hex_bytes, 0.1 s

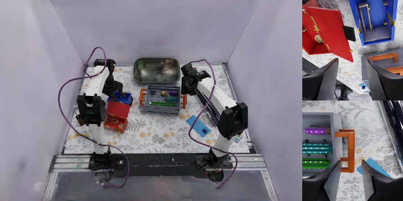R 208 815 569, 6 88 48, 99 -1 -10, 39. L -218 822 557, -4 100 -2, 43 4 90, 51. Camera 975, -1 84 54, 100 1 0

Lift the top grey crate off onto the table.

8008008008008008009567C58507BE7B683E8CE8A9
